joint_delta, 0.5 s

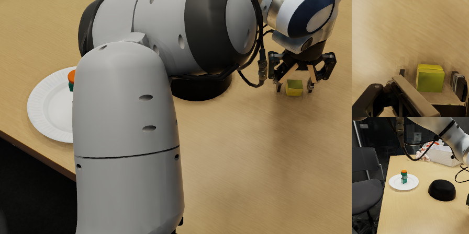R joints -4 44 -41 -95 35 126 135, 537 -414 15, 0 0 -100, -22 -98 0, 66. Camera -187 2 856, 63 -13 -77, -20 -98 0

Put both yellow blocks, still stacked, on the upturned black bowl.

R501497500497498499501496
